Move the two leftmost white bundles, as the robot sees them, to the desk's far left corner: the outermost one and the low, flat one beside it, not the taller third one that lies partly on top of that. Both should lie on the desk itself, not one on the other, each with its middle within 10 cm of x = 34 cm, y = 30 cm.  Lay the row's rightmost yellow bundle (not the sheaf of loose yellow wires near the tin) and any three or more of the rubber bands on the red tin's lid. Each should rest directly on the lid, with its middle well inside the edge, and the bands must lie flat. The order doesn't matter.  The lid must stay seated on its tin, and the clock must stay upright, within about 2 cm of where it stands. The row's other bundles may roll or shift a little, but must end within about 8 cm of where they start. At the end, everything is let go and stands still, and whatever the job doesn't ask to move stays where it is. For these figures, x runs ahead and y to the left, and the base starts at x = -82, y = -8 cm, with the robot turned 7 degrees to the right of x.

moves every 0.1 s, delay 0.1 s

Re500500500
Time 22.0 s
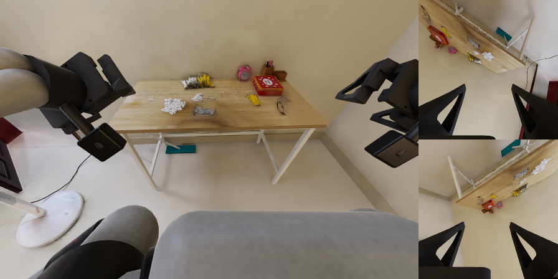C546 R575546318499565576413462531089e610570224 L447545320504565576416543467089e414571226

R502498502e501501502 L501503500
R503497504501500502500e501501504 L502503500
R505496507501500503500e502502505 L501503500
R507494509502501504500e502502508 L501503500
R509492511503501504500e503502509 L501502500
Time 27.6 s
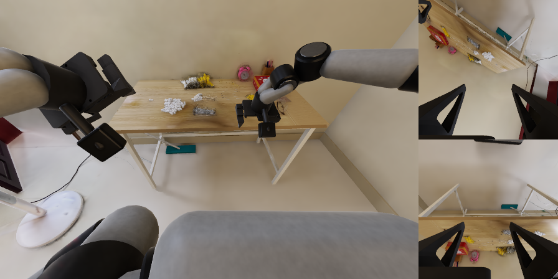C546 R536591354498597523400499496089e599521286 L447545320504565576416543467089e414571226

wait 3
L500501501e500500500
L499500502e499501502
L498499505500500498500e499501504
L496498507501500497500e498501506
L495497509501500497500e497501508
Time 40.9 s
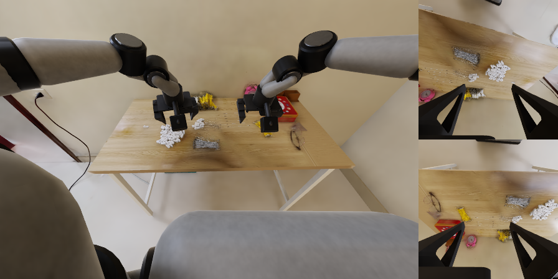C546 R539582352499597524400500495089e600513283 L471581352494597523403500474089e421512273

B519501501
B519501501
B519501501
B519501501
B519501501
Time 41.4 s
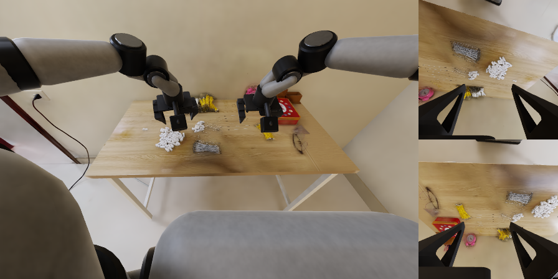C546 R538584355499597524400500495089e600514286 L471583355494597523404500474089e421514275

B519501501
B519501501
B519501502
B519501502
B519501501
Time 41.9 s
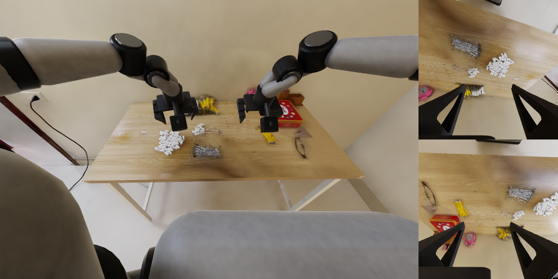C546 R538583352499597524400500495089e600513283 L471582352494597523403500474089e421513273

B518501501
B519501501
B518501501
B519501501
B519501501
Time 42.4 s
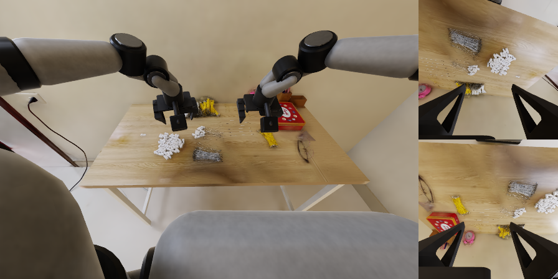C546 R536583351499597524400500496089e596513281 L468582352494597524403500475089e417513273

B519501501
B519500501
B519500501
B519501501
B519501501
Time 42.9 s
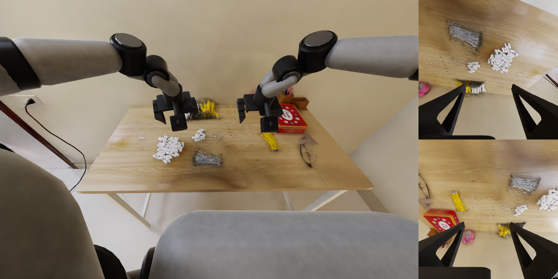C546 R536586354499597524400500496089e597517285 L468586355494597523403500475089e418516276

B519501501
B519501501
B519501501
B519501501
B519501502
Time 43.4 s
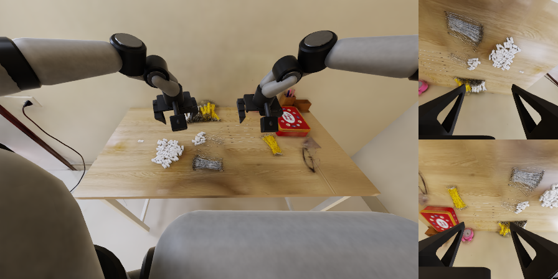C546 R541585352499597524400500497089e601515282 L473584353494597524403500476089e422515275

B519501502
B519501501
B519501501
B519501501
B519501501
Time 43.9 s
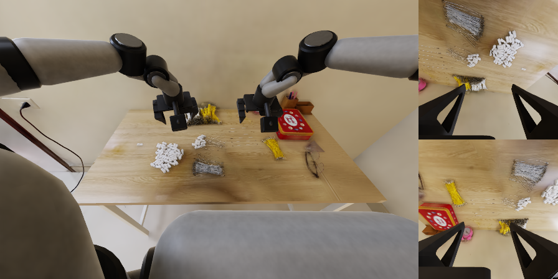C546 R539581354499597524400500496089e600512284 L471581354494597523403500474089e421511275

B519501501
B519501501
B519501501
B519501501
B519501501
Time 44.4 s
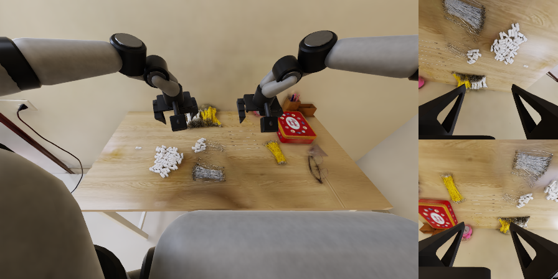C546 R537581348499597524400500495089e598512278 L469580347494597523404500474089e420511268

B519501501
B519501501
B519501501
B519501501
B519501501
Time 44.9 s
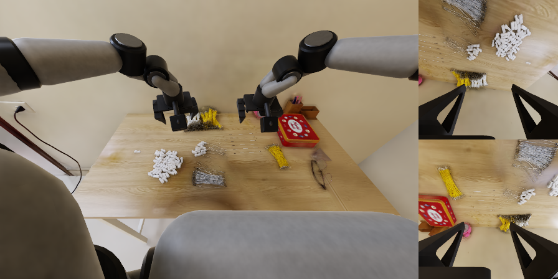C547 R536584350499597524400500496089e597514280 L468583351494597524403500475089e418514272

B519501502
B519501501
B519501501
B519501501
B519501501
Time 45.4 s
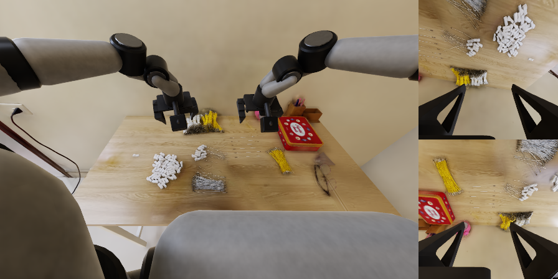C546 R536584349499597524400500496089e598514279 L469583349494597523403500474089e419514270

B519500501
B519500501
B519501501
B519501502
B519501501
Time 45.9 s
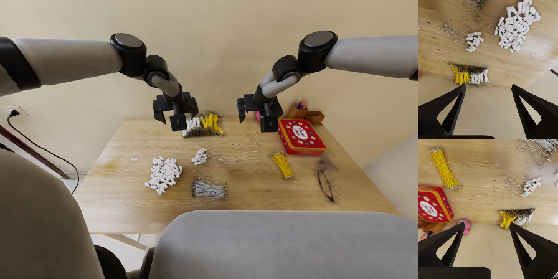C546 R541577353499597524400500495089e602507284 L473576353494597523403500474089e424507273

B519501501
B519501501
B519501501
B519501501
B519501501
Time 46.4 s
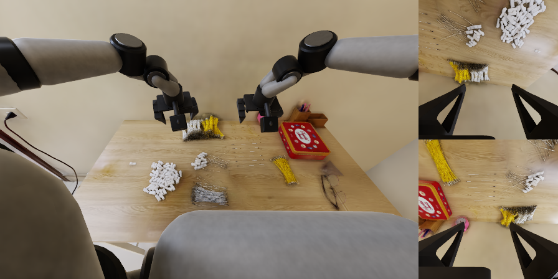C546 R540581352499597524400500496089e601511282 L473580352494597523403500475089e422511273

B519501501
B519501501
B519501501
B519501502
B519501502
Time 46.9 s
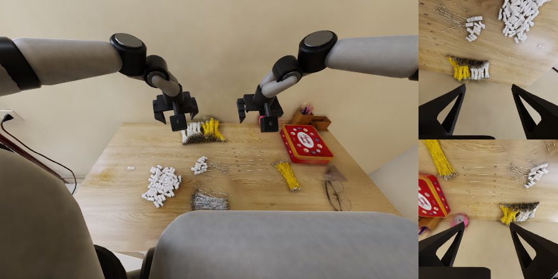C546 R537582356499597524400500496089e598512286 L470581357494597524403500475089e419512278

B519501501
B519501501
B519501501
B519501501
B519501501
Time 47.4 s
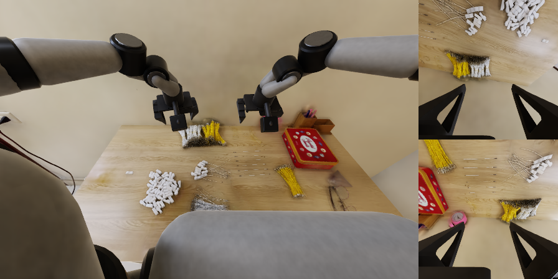C546 R539579355499597524400500497089e599510285 L471579356494597524403500475089e420509277

B519501501
B519501501
B518501501
B519501501
B519501501
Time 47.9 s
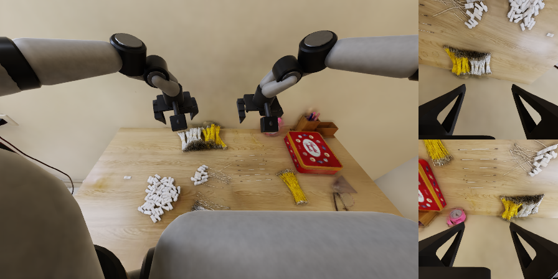C546 R541580355499597524400500496089e602510285 L473579355494597524403500475089e423510277

B519501501
B519501501
B519500501
B519500501
B519501502
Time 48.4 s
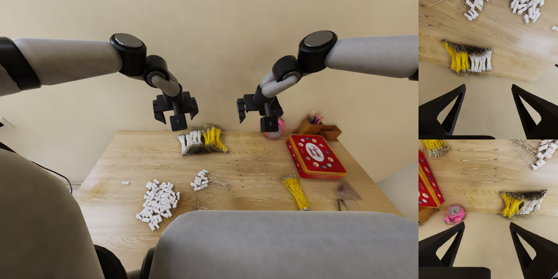C546 R538583353499597524400500495089e600513284 L471582353494597523403500474089e421513274

B519501501
B519501501
B519501501
B514501501
B509501501
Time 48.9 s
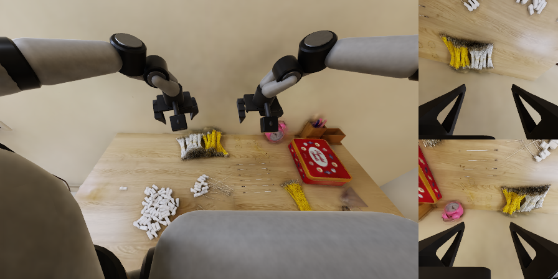C546 R542583351499597524400500495089e604513281 L474582351494597523403500474089e425513272

hold
hold
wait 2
R491510505500500502486 L499510502500500500487
R483522511499500505486 L498521504500499500487
R478527513499500506492 L497527504500499501493
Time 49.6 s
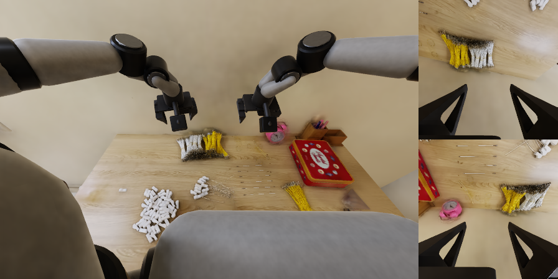C546 R537586356497597524400498495079e599516287 L471585356494597524403500475079e421516277

R480530512499500506486 L496529504500499501486
R479528513499500506486 L497527505501499500486
R479527514499500506492 L497527505500499500493
R478527514499500506486 L497528504500499500487
R478526513499500507485 L497527505500499500487
